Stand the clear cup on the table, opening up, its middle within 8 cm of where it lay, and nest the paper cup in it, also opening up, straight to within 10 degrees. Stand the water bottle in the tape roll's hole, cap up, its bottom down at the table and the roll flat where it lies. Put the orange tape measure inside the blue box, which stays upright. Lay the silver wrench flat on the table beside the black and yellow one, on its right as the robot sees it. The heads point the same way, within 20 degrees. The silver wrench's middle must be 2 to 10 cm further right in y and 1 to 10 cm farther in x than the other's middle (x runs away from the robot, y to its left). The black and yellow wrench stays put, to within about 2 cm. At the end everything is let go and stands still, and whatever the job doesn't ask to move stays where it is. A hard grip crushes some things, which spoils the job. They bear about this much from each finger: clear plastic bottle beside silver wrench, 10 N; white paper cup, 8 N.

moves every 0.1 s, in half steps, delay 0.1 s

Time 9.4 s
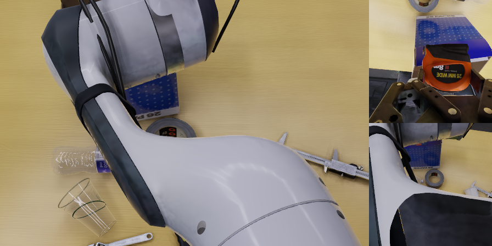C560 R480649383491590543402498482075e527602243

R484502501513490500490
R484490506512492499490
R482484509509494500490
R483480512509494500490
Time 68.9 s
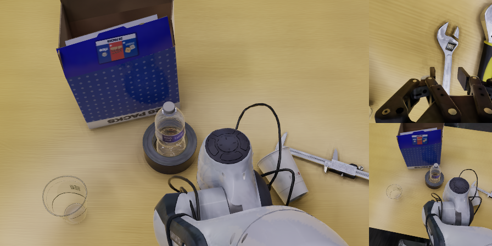C560 R516743334500600500404500471047e530602244

R547402505493600501537
R556438504492620503528
R556466507488628506520
R552480512489632508511
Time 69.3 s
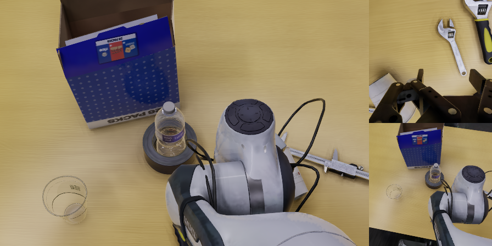C560 R525728336501600499402501519082e532601235

R549484517489634510500
R546484520490636511500
R545486522489636513500
R546486524491636514500
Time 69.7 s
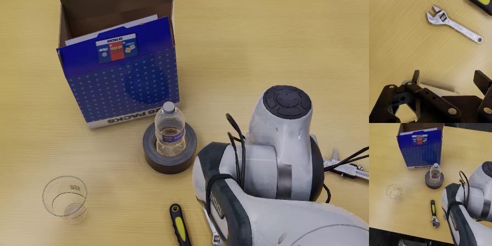C560 R535725339497600498435499576089e533601236

R546486524493636514500
R547486522495636515500
R547486522497636516500
R548486525499636517500
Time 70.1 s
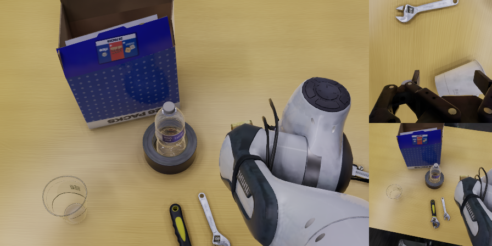C560 R545723343492600502499498600089e534601238

R551486529501636516500
R550488530504632515500
R548490530505628513500
R535512528504608511500
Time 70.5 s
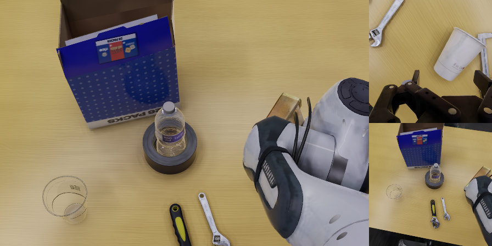C560 R554721347491599510562498578089e535601238

R524532525504588511500
R506548520503556508500
R494558513501532507500
R486550507499516506500
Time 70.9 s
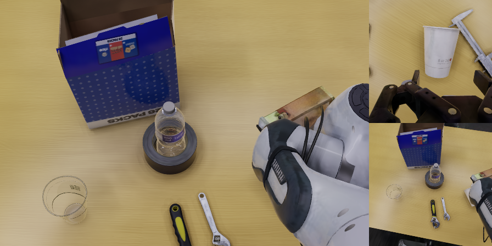C560 R560723351494599516588498548089e536602241

R486538502499510506500
R487522500499508506500
R487512498500508504500
R487504498502506505500
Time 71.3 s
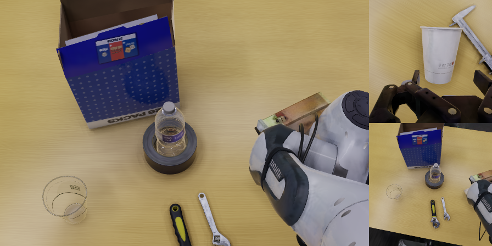C560 R560729352494599515589498545089e537603245

R487502498502506505500
R486504498500506504500
R487504496500506504500
R488504497500504504500
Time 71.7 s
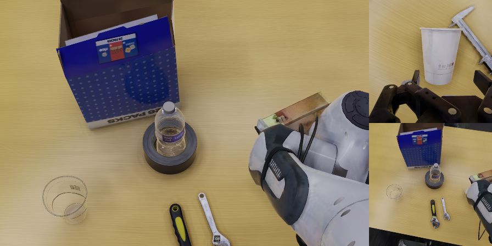C560 R559729352494599516590498544089e537603245

R491504496
R495502497
hold
hold
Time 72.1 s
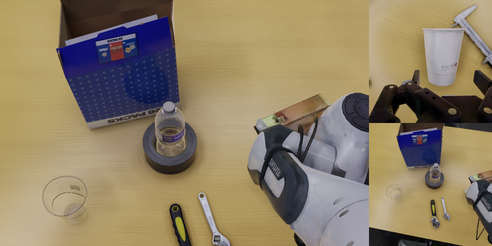C560 R558729351493599516591500542089e537603245

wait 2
R497524505
R496550509
R496576513
R494594517
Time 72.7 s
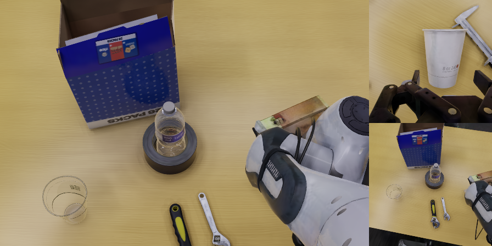C560 R558732352493598516591500542089e538603247

R496588518
R496576518
R499552515
R501534516
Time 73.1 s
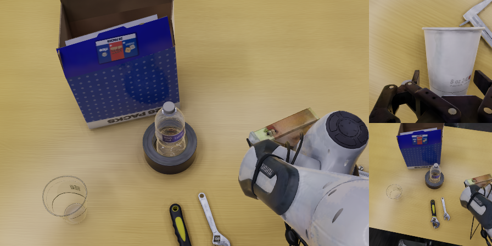C560 R557744353493598516591500542089e540606255

R501516516
R501506516
R501502516
R502502514
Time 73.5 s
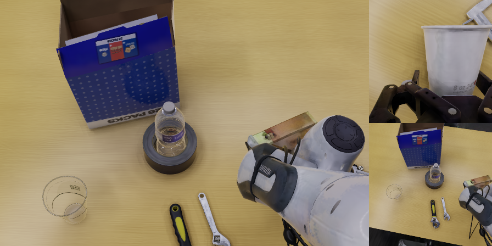C560 R557747353493599516591500541089e541607258

R502502514
R501504512
R501504507
R499504502
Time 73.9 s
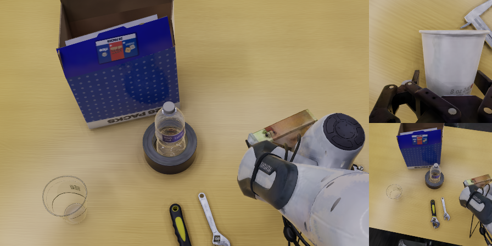C560 R557747355493598516591499542089e541608259

hold
hold
R499496497
R499496497
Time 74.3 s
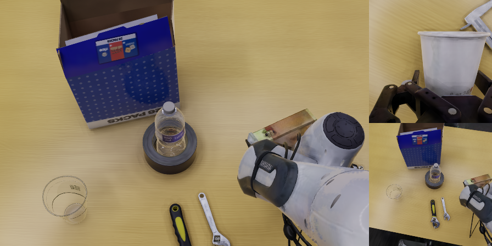C560 R557748355493598516590500543089e541608260

R499496497
R499498497
R499498497
R499498497
R499496497
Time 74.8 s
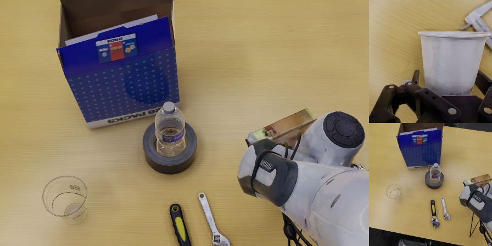C560 R557748355493598516590500543089e541608260

R501496498500502500486
R501496498500502500486
R501496498500502500489
hold
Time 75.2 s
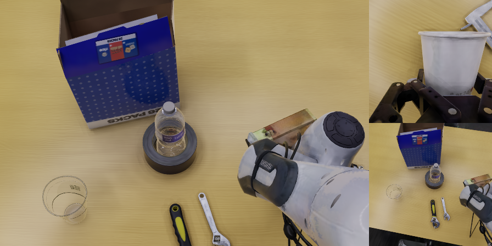C560 R557748355493598516590500543076e541608260

R495496511504502502500
R489498523507500503500
R483498536511500505500
R482500542513498504500
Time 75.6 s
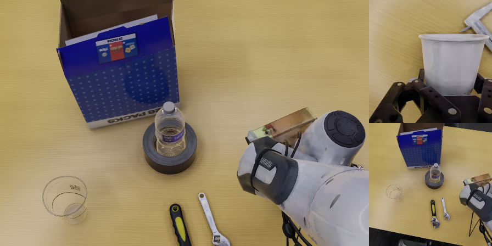C560 R556747356491598517591501542075e541608259

R484504548514498502500
R487510549514498502500
R492508549522500506500
R495504548528500511500
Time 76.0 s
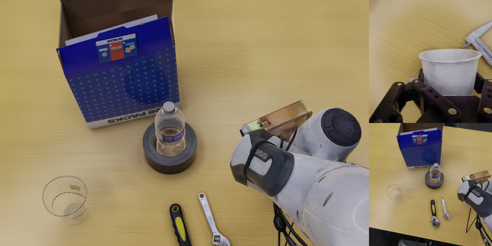C560 R551745362488597523591501542075e541608260

R500496542536500513500
R505488536541500515500
R509478528544500514500
R512472521542500514500
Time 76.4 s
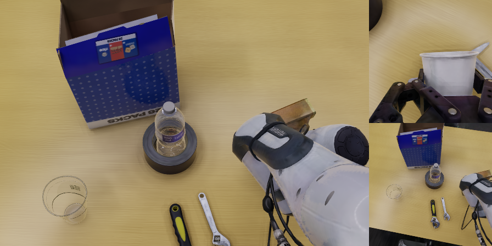C560 R548742368478589540591503542075e543609260

R516478519534500507500
R513454515529498505500
R504430511524496505500
R467410495523486509500
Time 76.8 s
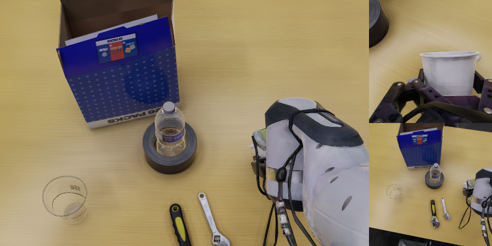C560 R547737371472578555590502543075e545608258

R439398480523478509500
R419398461523472509500
R409404445521468508500
R409410436519468507500
